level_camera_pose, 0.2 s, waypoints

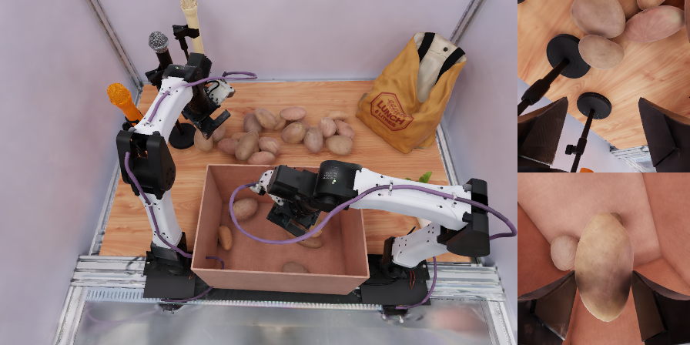R 64 759 274, -28 94 17, 48 -1 88, 68. L -232 791 606, -1 96 26, 69 20 -70, 91. Camera 947, -5 88 48, 100 5 0
R516690319472594517548499588068 L442698401499596526569520430091

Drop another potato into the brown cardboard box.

R516689319470594518548498588027 L442698401500596526569520430091
